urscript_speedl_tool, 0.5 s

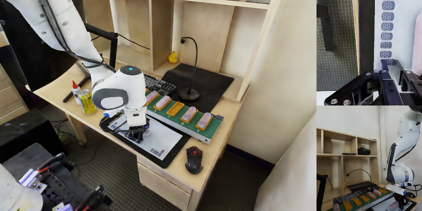R -89 615 505, 0 100 0, 60 0 80, 16. Camera 632, -1 64 77, 100 1 0

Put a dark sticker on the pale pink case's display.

speedl(in_tool([-0.002, 0.001, -0.082, 0.00, 0.00, -0.05]), a=5)
rq_move(255)
